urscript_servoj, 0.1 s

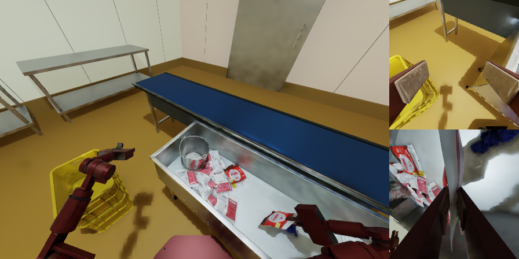R joints 114 -99 -10 -100 3 116 -13, 281 -473 179, 29 43 -85, -81 -37 -46, 9. L joints 58 88 -74 -89 6 66 -18, 600 409 321, 76 1 -64, 1 -100 -1, 74. Base. Camera 129 0 932, 73 0 -68, 1 -100 0
servoj([1.9911, -1.7228, -0.1735, -1.7369, 0.0585, 2.0272, -0.2300]) # right
rq_move(225) # right
servoj([1.0159, 1.5402, -1.2939, -1.5512, 0.1062, 1.1487, -0.3147]) # left
rq_move(0) # left
set_base([0.000, 0.000, 0.0000])

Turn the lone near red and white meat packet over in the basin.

servoj([1.9809, -1.7294, -0.1609, -1.6990, 0.1168, 1.9996, -0.3014]) # right
rq_move(255) # right
